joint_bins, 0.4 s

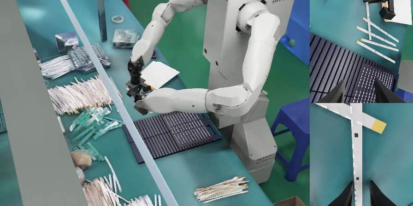R joints -30 -48 60 97 35 -18 76, 486 -214 13, 0 1 -100, 91 41 1, 22. L joints 73 46 -95 -88 63 49 51, 538 72 183, -31 -58 -76, -79 -28 54, 39. Camera 1083 1425 1556, -29 -67 -68, -92 40 0

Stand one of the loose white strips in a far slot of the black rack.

128 129 128 127 129 127 128 6 128 128 128 128 128 128 128 112
